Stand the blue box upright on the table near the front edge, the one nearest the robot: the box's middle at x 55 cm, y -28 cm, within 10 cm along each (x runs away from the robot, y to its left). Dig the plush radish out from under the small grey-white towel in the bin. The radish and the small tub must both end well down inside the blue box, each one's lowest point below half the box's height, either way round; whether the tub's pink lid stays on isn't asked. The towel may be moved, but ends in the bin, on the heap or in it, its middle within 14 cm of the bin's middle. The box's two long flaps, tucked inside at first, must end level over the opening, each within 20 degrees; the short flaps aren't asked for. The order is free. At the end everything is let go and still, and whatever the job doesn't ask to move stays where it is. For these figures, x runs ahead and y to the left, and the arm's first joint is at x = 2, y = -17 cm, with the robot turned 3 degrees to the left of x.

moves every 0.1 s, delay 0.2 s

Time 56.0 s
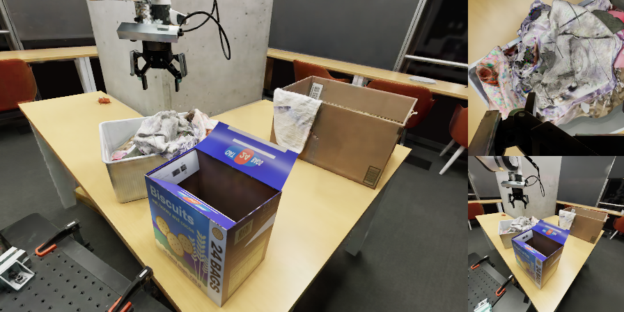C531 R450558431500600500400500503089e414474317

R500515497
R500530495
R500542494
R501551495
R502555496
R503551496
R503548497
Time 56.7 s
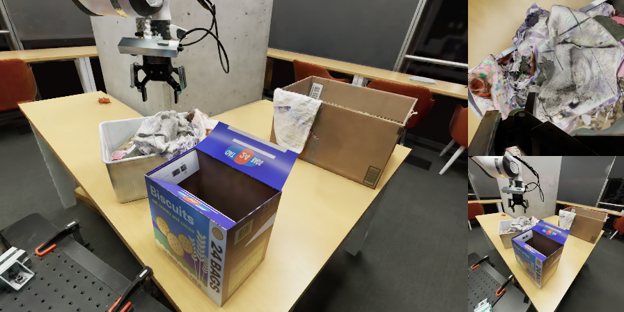C531 R450568428499600499400499503089e415475318

R503545499
R502533500
R502531501
R502528501
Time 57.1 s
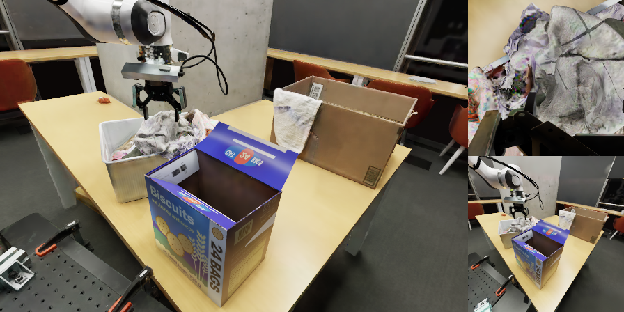C531 R450582427499600499400499502089e417477319

R503527502
R503522502
R503521502
R502521502
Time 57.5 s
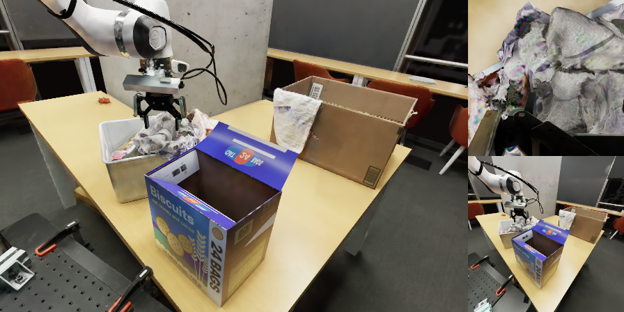C531 R450588427499600499400499502089e418478320

R502522501
R502523501
R502525500
R502527500
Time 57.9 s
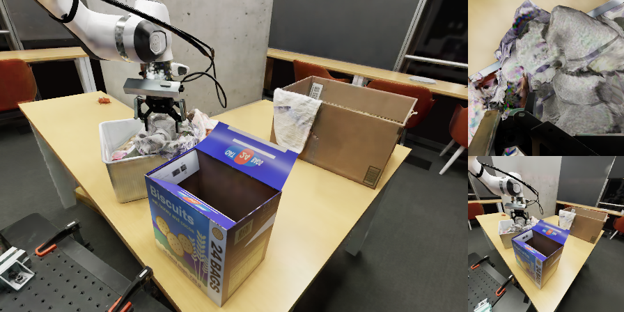C531 R450590427499600500400499503089e418479321

R502529500
R502527500
R502525500
R502523500
